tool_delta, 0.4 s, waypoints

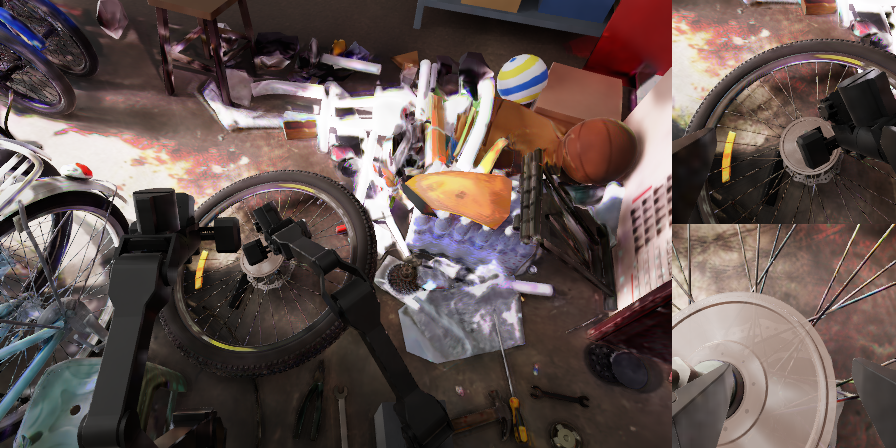R -171 957 591, -27 82 49, 87 0 49, 61. L -263 626 424, -3 64 77, 100 -1 4, 85. Camera 1107, 1 82 57, 100 -1 0

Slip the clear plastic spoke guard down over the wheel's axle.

R503502492501500499495 L500500500500500500500
